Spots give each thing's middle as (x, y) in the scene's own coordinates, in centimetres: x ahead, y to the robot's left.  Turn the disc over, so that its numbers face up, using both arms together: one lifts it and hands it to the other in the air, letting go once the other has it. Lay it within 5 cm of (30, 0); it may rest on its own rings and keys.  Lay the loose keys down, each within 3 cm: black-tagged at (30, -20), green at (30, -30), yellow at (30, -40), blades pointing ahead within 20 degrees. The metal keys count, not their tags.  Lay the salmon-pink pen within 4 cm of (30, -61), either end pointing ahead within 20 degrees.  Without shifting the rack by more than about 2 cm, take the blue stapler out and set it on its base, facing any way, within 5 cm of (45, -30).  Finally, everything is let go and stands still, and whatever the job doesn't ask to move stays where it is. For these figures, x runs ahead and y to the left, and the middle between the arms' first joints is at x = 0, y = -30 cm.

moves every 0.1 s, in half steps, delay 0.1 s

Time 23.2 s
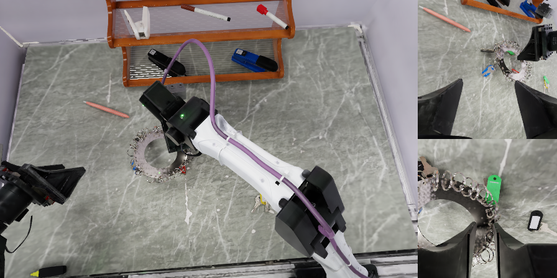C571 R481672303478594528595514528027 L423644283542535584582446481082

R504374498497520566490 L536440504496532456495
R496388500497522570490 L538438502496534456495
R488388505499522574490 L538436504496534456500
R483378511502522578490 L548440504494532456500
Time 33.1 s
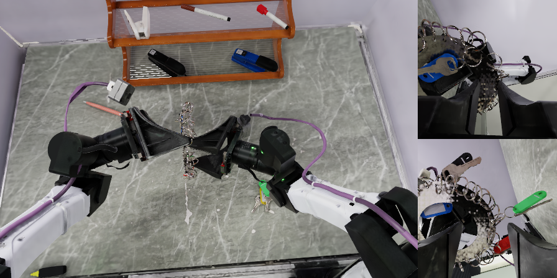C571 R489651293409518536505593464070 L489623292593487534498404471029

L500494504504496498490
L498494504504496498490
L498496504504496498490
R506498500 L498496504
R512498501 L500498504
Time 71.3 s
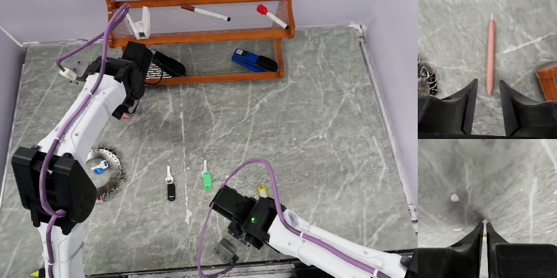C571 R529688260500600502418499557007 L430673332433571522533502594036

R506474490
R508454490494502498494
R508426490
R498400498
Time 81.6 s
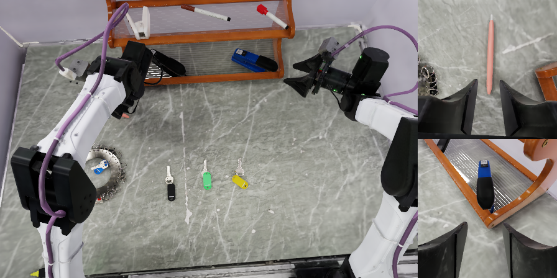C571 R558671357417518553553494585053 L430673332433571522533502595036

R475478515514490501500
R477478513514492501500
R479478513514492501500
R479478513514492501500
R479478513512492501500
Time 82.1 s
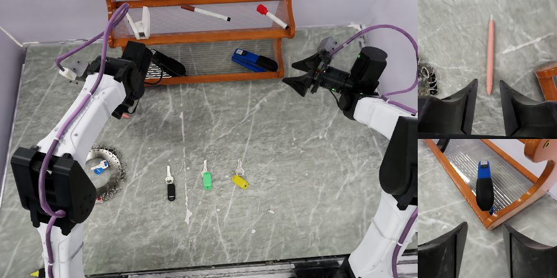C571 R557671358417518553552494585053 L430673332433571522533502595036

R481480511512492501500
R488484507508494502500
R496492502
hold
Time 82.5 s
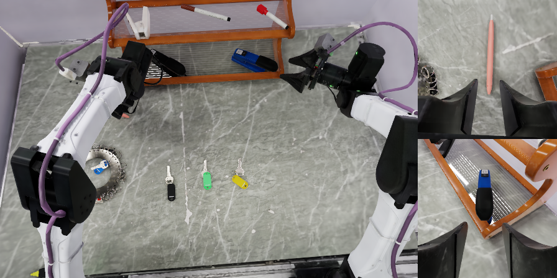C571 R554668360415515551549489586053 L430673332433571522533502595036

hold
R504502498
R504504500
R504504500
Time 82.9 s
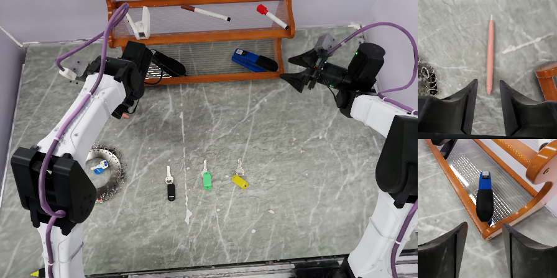C571 R554668360414514550549489587053 L430673332433571522533502595036

R504504500
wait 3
R496502502
R492502504
R483504511
R475504517
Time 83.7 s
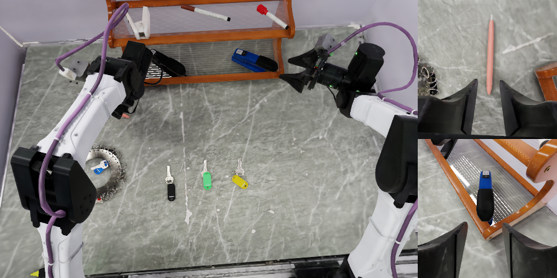C571 R554668360414514550549490587053 L430673332433571522533502595036

R465504524
R461506524
R467504524
R475504523
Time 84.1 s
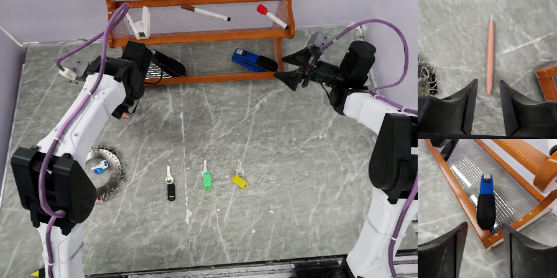C571 R549670362414514548547491588053 L430673332433571522533502595036

R483502521502506498500
R483500519502506496500
R485500517502504496500
R483500517
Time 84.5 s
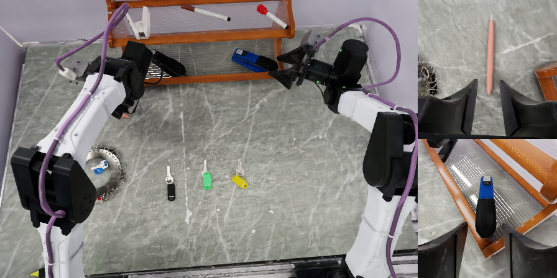C571 R547670364414514549548491587053 L430673332433571522533502595036

R483506515
R487510511
R490512508
R492508508
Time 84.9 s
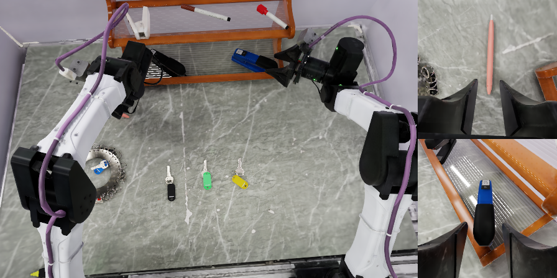C571 R545671365414514549548489587053 L430673332433571522533502595036

R494504508
R496502508
R496502506
R496502506
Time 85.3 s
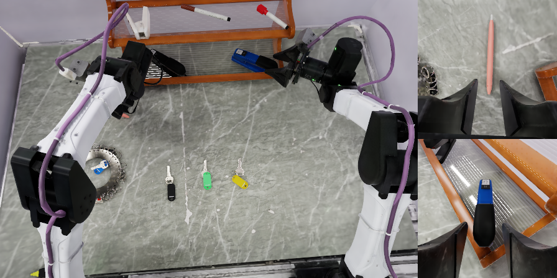C571 R544671366414514549548489587053 L430673332433571522533502595036

R496502506
R496502504
R498502502
hold
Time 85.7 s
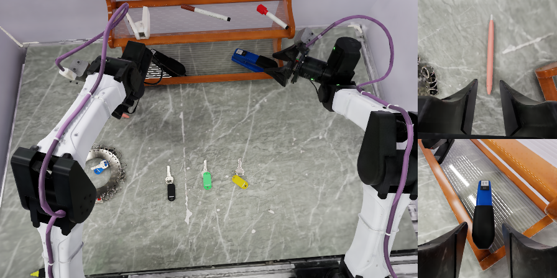C571 R544671366414515550549489587053 L430673332433571522533502595036

R502502500500502500460
R502500500500502500460
R500500500502500500460
R500500500502500500468
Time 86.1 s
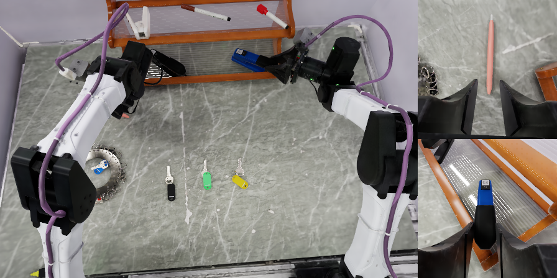C571 R543671366415515550549490587033 L430673332433571522533502595036

R500500500502500500468
R502500500502500500468
hold
hold
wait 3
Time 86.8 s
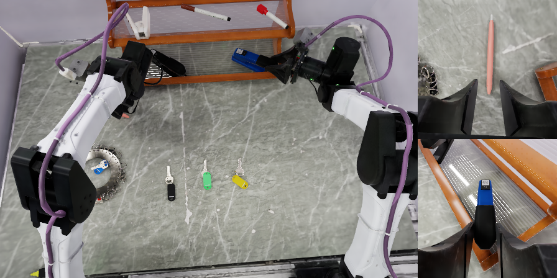C571 R544671366415515550549490587033 L430673332433571522533502595036

R500498502502502502490
R500498504502504502490
R502498510504510506490
R499496514504516508490
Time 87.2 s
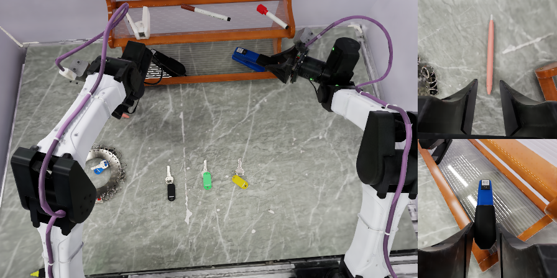C571 R544671367415514551550489586033 L430673332433571522533502595036

R499496520506520510490
R497496522508522510490
R497494524510524510490
R497494526510526510490
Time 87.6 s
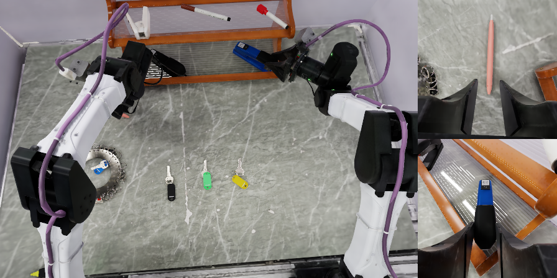C571 R544671369419509558557489581033 L430673332433571522533502595036

R499496524508524510490
R499496524506524510490
R501494516506520510490
R502490510506520508490
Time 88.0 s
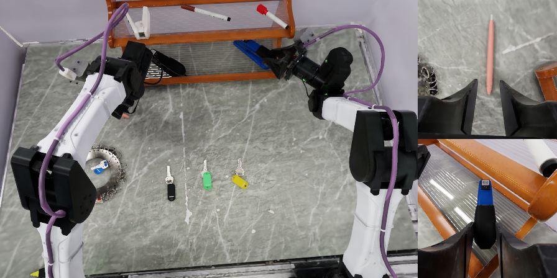C571 R543670373425503566566488575033 L430673332433571522533502595036

R502484502508520508490
R500476498508522508490
R498466496510524508490
R498456496512524511490
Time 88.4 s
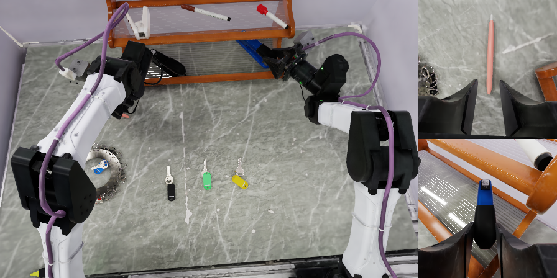C571 R544670373432499573573488568033 L430673332433571522533502595036

R496444494512524511490
R496432494514524511490
R496426494514524511490
R494422496516522511490
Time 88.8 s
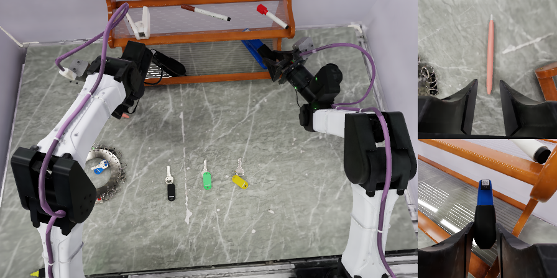C571 R544670372441495580580489559033 L430673332433571522533502595036

R496420498518518509490
R500418500518516509490
R502418502518510507490
R502418502518508505490
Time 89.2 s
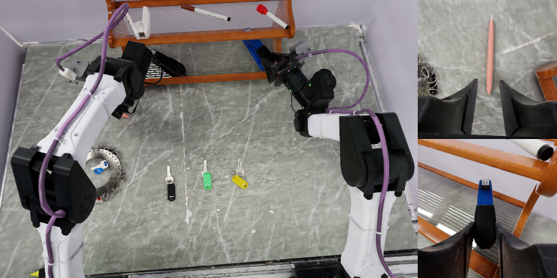C571 R543670371447494585585491552033 L430673332433571522533502595036

R502418502518504505490
R500418502518504503490
R500418502518502503490
R498420502518502503490
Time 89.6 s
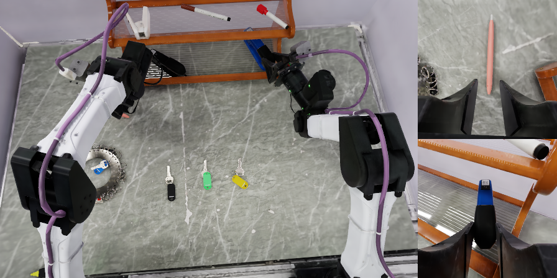C571 R544669371449494586586492550033 L430673332433571522533502595036

R496430504516500503490
R496456502512500503490
R498486500
R500510500
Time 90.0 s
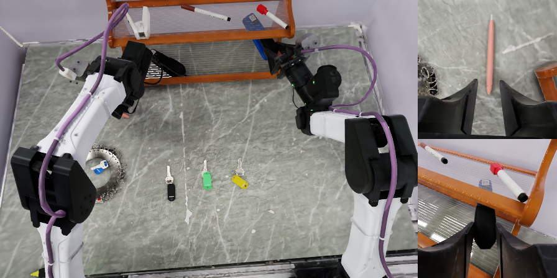C571 R543658372450485585586489549033 L430673332433571522533502595036

R502516502
R502516502
R502516502
R502516502
R502516502
R502516502
R502516502
R502516502
R500514500
R500514498
R498508492496500498490
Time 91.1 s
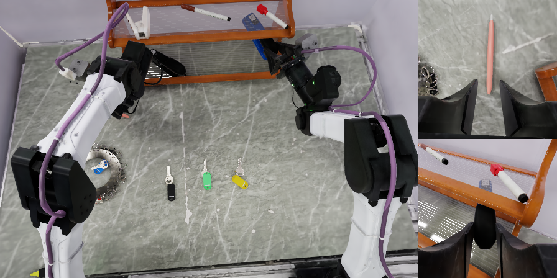C571 R543658372450485585586489549033 L430673332433571522533502595036

R499504486
R497502478494500496490
R495500472492500496490
R493488470492500494490
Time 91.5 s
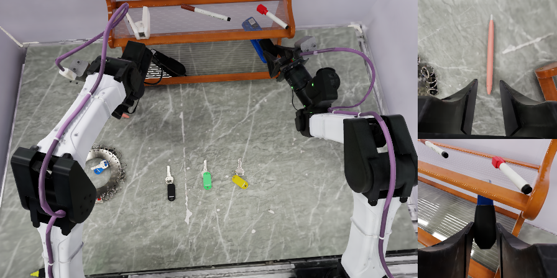C571 R543662370450489586586490549033 L430673332433571522533502595036

R489468469496500494490
R487448469502498494490
R488446467504498494490
R490454467502498492490
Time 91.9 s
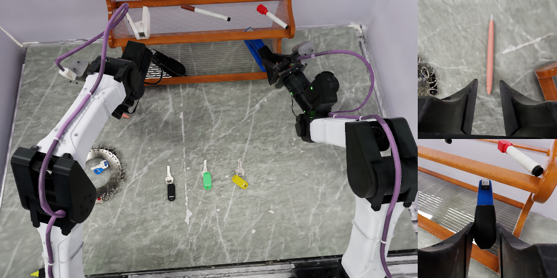C571 R542664366450494586586492550033 L430673332433571522533502595036

R492464468500500492490
R490466467500500492490
R490464467500500492490
R490464467500498492490
